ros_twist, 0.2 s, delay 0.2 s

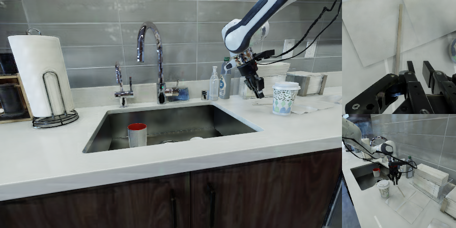R 605 -175 54, -30 -35 -89, -88 45 13, 20. Camera 123 531 231, 85 -43 -32, -46 -89 -4

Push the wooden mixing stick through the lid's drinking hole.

twist: {linear: {x: 0.009, y: 0.008, z: -0.005}, angular: {x: -0.21, y: 0.02, z: 0.00}}
gripper: {position: 0.020}
